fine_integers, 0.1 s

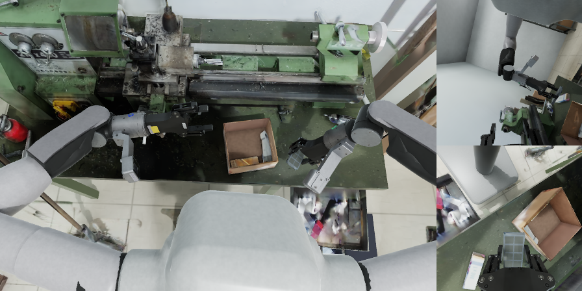R 313 -185 129, 1 35 -94, 50 81 30, 40. L 340 82 316, 9 -99 13, -34 -16 -93, 54. Camera 61 39 971, 31 1 -95, 4 -100 0
31297,-18498,12890,-7871,-29057,-5248,4043,33965,8241,31564,4395,-18923,22011,5390

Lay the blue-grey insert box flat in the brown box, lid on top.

31471,-18563,12977,-7881,-29088,-5269,2696,33984,8241,31565,4393,-18922,22009,5430
